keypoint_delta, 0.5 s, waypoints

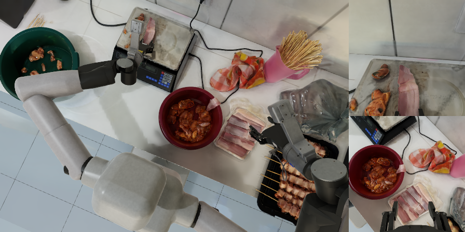R 272 670 54, -17 85 50, 90 -6 42, 55. L -123 947 456, 20 64 74, 96 0 -26, 36. Camera 1078, 0 99 12, 100 0 0

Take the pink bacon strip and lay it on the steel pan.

R500500500496500498504500502 L501507500511501496488501502
